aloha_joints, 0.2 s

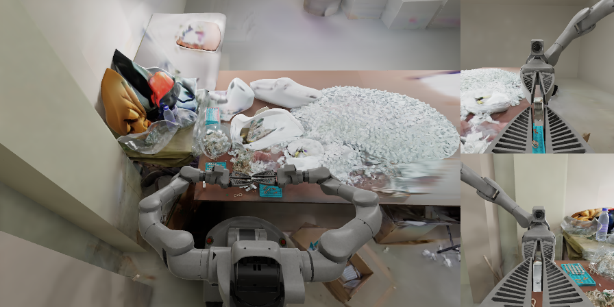R joints 3 -56 -121 -75 82 42 60, 475 -36 188, 2 99 -13, 100 -2 0, 15. L joints 16 50 91 -69 -69 -32 -64, 476 -12 163, -3 -99 -12, -100 3 0, 19. Camera -131 50 1296, 57 3 -82, 2 -100 -3
[0.284, 0.867, 1.585, -1.205, -1.200, -0.555, -1.109, 0.16, 0.060, -0.975, -2.115, -1.316, 1.432, 0.740, 1.055, 0.12]

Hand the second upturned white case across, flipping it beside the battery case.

[0.284, 0.867, 1.585, -1.205, -1.200, -0.555, -1.109, 0.11, 0.060, -0.975, -2.115, -1.316, 1.432, 0.740, 1.055, 0.11]
